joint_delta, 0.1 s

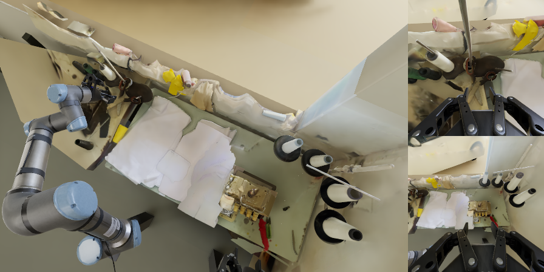R joints 97 -113 75 -80 -93 6, 341 -172 603, 46 0 -89, -1 -100 0, 61. L joints -45 -114 -91 -47 68 48, 659 663 175, 47 -7 -88, -11 -99 2, 57. Camera 449 6 1215, 21 11 -97, 44 -90 0

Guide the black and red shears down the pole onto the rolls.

done
